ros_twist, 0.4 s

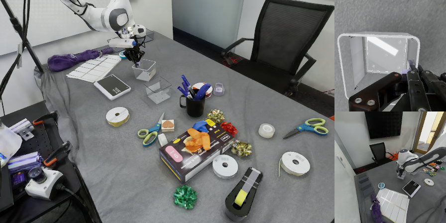R 672 194 63, 4 -9 -100, -50 86 -10, 4. Camera 263 -724 614, 40 62 -68, 81 -58 -6

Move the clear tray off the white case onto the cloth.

twist: {linear: {x: -0.001, y: 0.000, z: 0.000}, angular: {x: 0.00, y: 0.00, z: 0.00}}
gripper: {position: 0.000}
